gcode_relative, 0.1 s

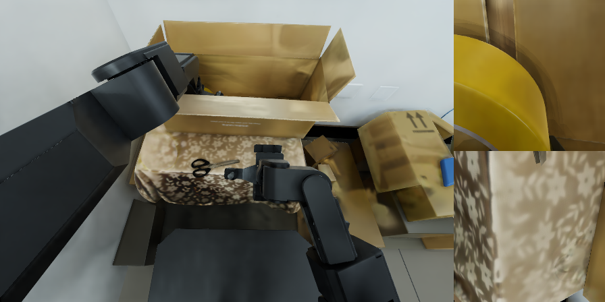R 427 -70 113, 52 0 -85, 85 -1 52, 94. L 713 153 41, 14 -2 -99, -99 8 -14, 24. Base. Camera 214 26 594, 49 1 -87, 1 -100 -1

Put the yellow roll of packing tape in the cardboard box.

T1 G91 G1 X1.0 Y1.0 Z1.8 A0.5 B-0.2 C0.0 S94.8
T2 G91 G1 X-0.7 Y0.2 Z-0.1 A0.1 B0.4 C0.1 S21.3
